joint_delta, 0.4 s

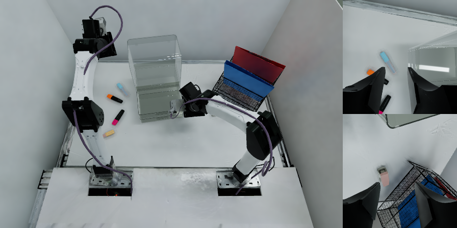R joints 37 95 72 -42 16 -59, 332 -119 143, 48 4 -88, 87 10 48, 54. L joints 7 117 130 -52 2 -9, 534 313 306, 78 0 -63, 12 -98 14, 33. Camera -166 17 965, 48 0 -88, 0 -100 0

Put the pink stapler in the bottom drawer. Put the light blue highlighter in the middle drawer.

R379580615314424374501 L525532478508470421518
